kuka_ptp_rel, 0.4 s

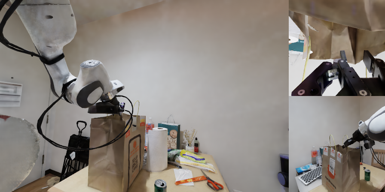R joints 23 -20 -8 -156 20 192 -21, 552 104 404, 79 18 -58, -23 97 -2, 36. Camera -27 -295 462, 93 37 7, 37 -93 4

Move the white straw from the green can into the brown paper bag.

PTP_REL {A1 -25.96, A2 -10.22, A3 23.02, A4 7.57, A5 -1.74, A6 -30.06, A7 9.87}
GRIP(37.3)
